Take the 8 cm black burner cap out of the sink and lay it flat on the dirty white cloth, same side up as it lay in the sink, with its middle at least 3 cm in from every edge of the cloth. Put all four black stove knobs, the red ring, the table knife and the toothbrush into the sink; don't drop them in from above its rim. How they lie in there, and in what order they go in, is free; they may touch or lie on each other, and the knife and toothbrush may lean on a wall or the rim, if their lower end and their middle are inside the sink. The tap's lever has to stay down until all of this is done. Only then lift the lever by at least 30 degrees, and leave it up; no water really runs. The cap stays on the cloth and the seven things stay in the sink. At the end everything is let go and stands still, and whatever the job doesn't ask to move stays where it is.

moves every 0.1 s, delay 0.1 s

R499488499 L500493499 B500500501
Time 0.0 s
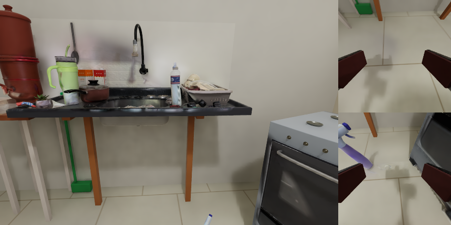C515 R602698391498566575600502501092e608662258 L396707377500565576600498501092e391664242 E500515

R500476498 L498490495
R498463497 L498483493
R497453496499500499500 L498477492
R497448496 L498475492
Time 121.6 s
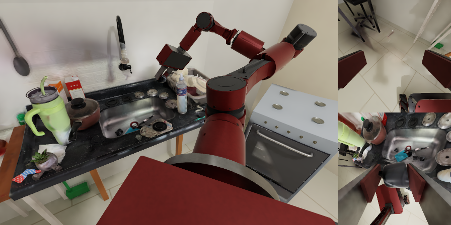C537 R491581427442581504561541568039e601545397 L358684179430565529536498593092e480656127 E431537

R475544520495507492490e468504528
R466566524494509488490e453508537
R461585522495510485490e441513541
R462598517497510483490e433518538
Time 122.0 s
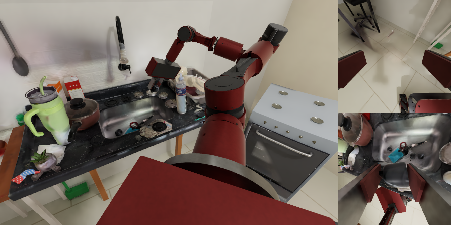C537 R480603436454589504575536556039e587547408 L358684179430565529536498593092e480656127 E431537

R466604510499509482490e428523534
R472603503502507482490e426527527
R478593498505504484490e432528518
R485581494505501487490e441527511
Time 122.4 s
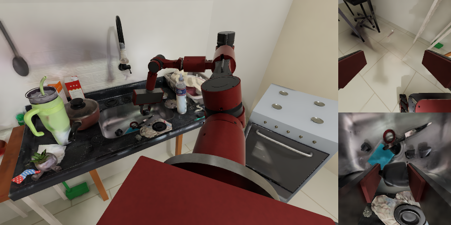C537 R467646440480597510588514544039e558557421 L358684179430565529536498593092e480656127 E431537

R489559493505500490490e455521505
R494535495503500494490e473513502
R497512497e491505500
R499502499
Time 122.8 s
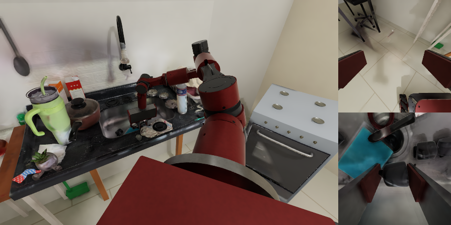C537 R463668438492599515590501544039e541565424 L358684179430565529536498593092e480656127 E431537

hold
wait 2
R503505501
R504510501
R505511500
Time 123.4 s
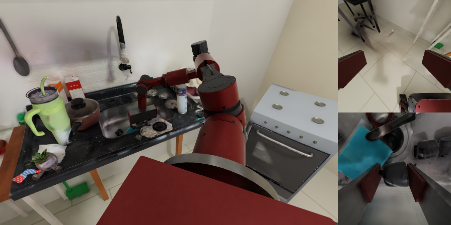C537 R463670438492599515590501544039e541565424 L358684179430565529536498593092e480656127 E431537

R505511500
R505511500
R505511500
R503510500
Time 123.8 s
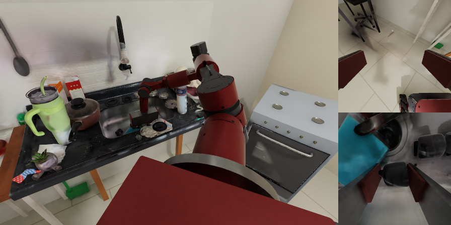C537 R465674438492599515590501544039e541566424 L358684179430565529536498593092e480656127 E431537

R501508500
R500504501500500500514
R500501500500499500512
R500500500500500500506
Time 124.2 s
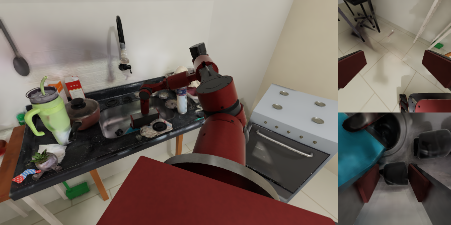C537 R466677439492599515590501544049e541567423 L358684179430565529536498593092e480656127 E431537

hold
hold
hold
hold
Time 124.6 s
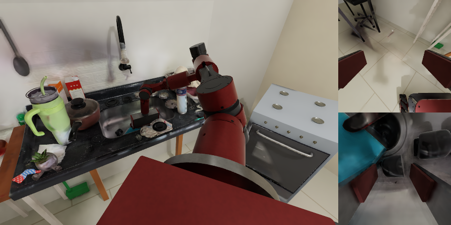C537 R466677439492599515590501544052e541567423 L358684179430565529536498593092e480656127 E431537

R500489500
R500477500
R497470502502495502476
R494466504504490504476
R495470503505487505494
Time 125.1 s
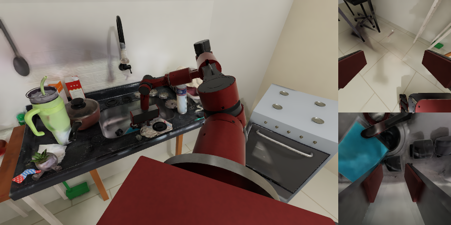C537 R465667439490598516587501549032e545563423 L358684179430565529536498593092e480656127 E431537

R496474503506485505500
R501476501506485505500
R505476499506486506500
R511475496506486506500
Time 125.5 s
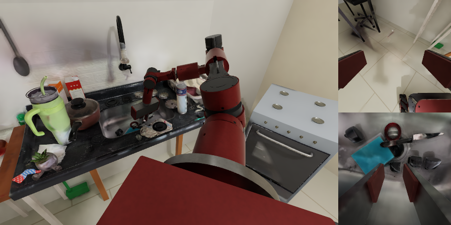C537 R464656439478595521573502568030e555558422 L358684179430565529536498593092e480656127 E431537

R515474494506485505500
R520471492506485505500
R524469491506486505500
R529468488506486505500
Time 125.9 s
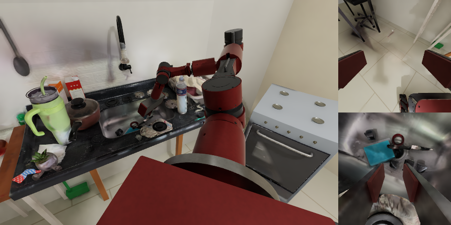C537 R473642435463590523553500585030e575551414 L358684179430565529536498593092e480656127 E431537

R533467486506486506500
R535468485505487505500
R536468485505488505500
R538469484504489505500
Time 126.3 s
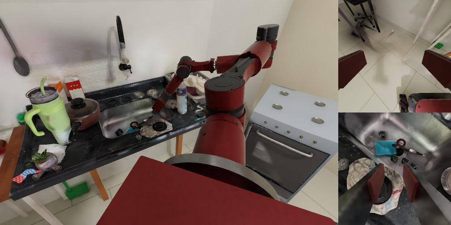C537 R485629429453586522535495594029e595547402 L358684179430565529536498593092e480656127 E431537

R538469484504490504500
R538470483504491504500
R539471483504491504500
R539471483503491504500
